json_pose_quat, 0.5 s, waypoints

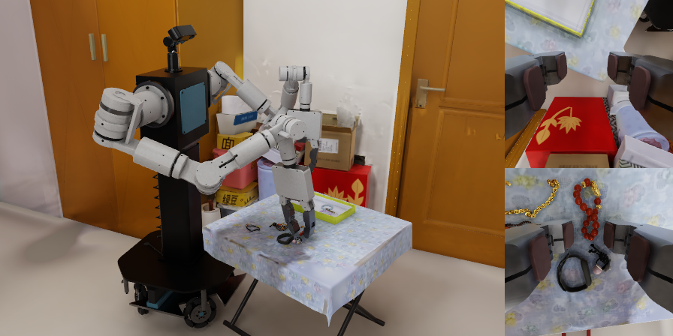R 571 -88 17, 17 10 -98, 89 -44 11, 55. L 457 340 111, 0 0 -100, -100 2 0, 71. Camera 946 -1676 873, -32 88 -34, 94 34 0
{"right": {"position": [0.571, -0.088, 0.017], "rotation": [0.002, 0.843, 0.529, 0.101], "gripper": 0.055}, "left": {"position": [0.457, 0.340, 0.111], "rotation": [0.001, 0.699, -0.715, 0.001], "gripper": 0.071}}

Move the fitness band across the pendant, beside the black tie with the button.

{"right": {"position": [0.571, -0.088, 0.018], "rotation": [0.003, 0.842, 0.529, 0.108], "gripper": 0.053}, "left": {"position": [0.460, 0.337, 0.112], "rotation": [0.000, 0.698, -0.716, 0.001]}}
